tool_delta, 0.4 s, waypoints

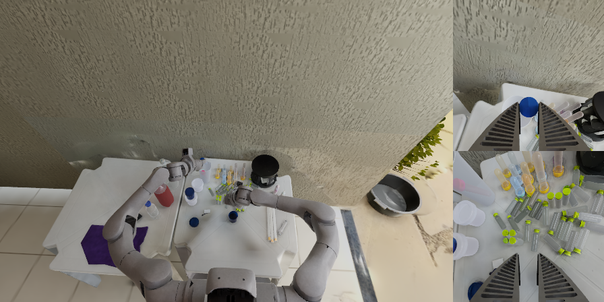R -8 1194 601, -23 91 35, 95 29 -15, 31. L -167 1036 798, 25 68 69, 96 -29 -7, 31. Camera 1317, -1 76 65, 100 2 0

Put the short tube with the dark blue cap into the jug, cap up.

R503504542487498494502 L508495513519498516495
